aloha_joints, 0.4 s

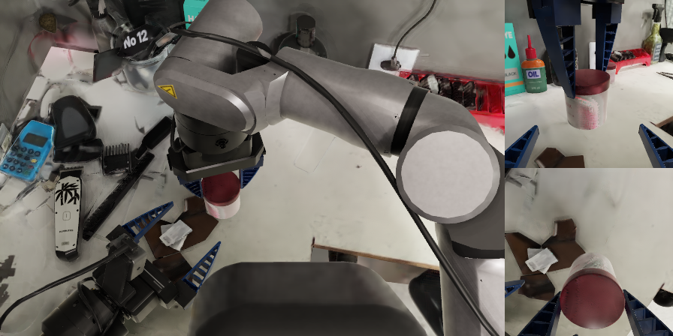R joints -128 -29 97 -67 55 -84 138, 382 37 125, 0 0 -100, 24 -97 0, 55. L joints 24 23 -3 -144 -98 -33 -34, 331 82 95, 74 -67 0, -67 -74 1, 90. Camera -1 10 857, 49 -2 -87, -2 -100 1
[0.419, 0.398, -0.058, -2.506, -1.718, -0.581, -0.598, 0.89, -2.234, -0.500, 1.687, -1.161, 0.954, -1.458, 2.408, 0.55]

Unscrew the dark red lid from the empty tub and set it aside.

[0.309, 0.340, -0.118, -2.448, -1.878, -0.593, -0.696, 0.74, -2.234, -0.500, 1.686, -1.163, 0.953, -1.460, 2.410, 0.14]
